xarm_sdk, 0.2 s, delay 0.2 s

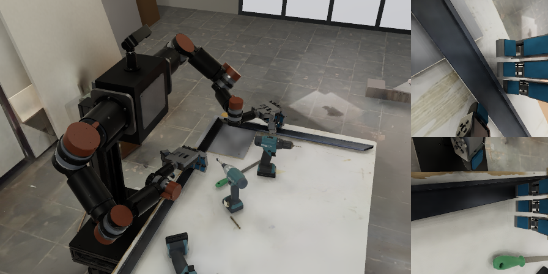R 237 -60 38, 0 1 -100, -71 -70 0, 84, tips -100 -50 144, -127 -152 145, -101 -170 142, -71 -184 139. L 563 465 22, 4 3 -100, 8 100 4, 26, tips -101 62 138, -100 117 136, -63 115 124, -33 121 110. Camera 871 -1475 1294, -28 78 -56, 94 34 0
right.set_servo_cartesian([236.9, -59.6, 37.6, -179.9, 0.4, -45.2])
right.set_gripper_position(503)
right.move_thumb(-100.0, -50.5, 144.3)
right.move_index(-127.3, -151.7, 144.9)
right.move_middle(-100.6, -169.8, 142.1)
right.move_ring(-71.5, -184.3, 139.4)
left.set_servo_cartesian([563.5, 465.3, 22.0, 177.8, 2.3, 175.5])
left.set_gripper_position(154)
left.move_thumb(-100.6, 61.7, 137.9)
left.move_index(-99.9, 116.5, 135.9)
left.move_middle(-63.5, 115.0, 123.6)
left.move_ring(-33.2, 121.4, 110.1)

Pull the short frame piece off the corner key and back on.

right.set_servo_cartesian([236.9, -59.5, 37.6, -180.0, 0.4, -45.2])
right.set_gripper_position(523)
right.move_thumb(-100.0, -50.9, 144.1)
right.move_index(-127.1, -151.3, 144.9)
right.move_middle(-100.1, -169.2, 142.1)
right.move_ring(-71.2, -183.8, 139.4)
left.set_servo_cartesian([552.7, 465.4, 21.9, 177.8, 2.3, 175.5])
left.set_gripper_position(144)
left.move_thumb(-100.6, 61.9, 137.8)
left.move_index(-100.3, 117.0, 136.1)
left.move_middle(-63.6, 115.2, 123.8)
left.move_ring(-33.1, 121.3, 109.9)
